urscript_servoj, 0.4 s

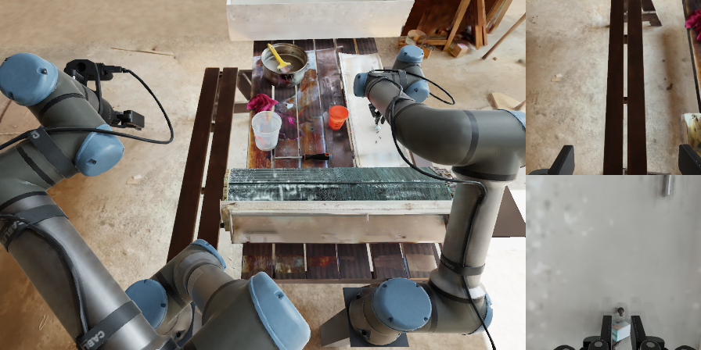R joints -91 -131 -76 -65 91 -2, 718 -457 45, 0 0 -100, 0 -100 0, 19. L joints -47 -54 -111 -84 72 40, 378 364 416, 48 -1 -88, -1 -100 0, 87. Camera -122 24 997, 52 0 -85, -1 -100 0
servoj([-1.5946, -2.2798, -1.3268, -1.1300, 1.5833, -0.0320]) # right
rq_move(200) # right
servoj([-0.8116, -0.9483, -1.9309, -1.4714, 1.2598, 0.7016]) # left
rq_move(1) # left

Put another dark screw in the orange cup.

servoj([-1.5949, -2.3181, -1.3112, -1.1072, 1.5829, -0.0322]) # right
rq_move(202) # right
rq_move(0) # left
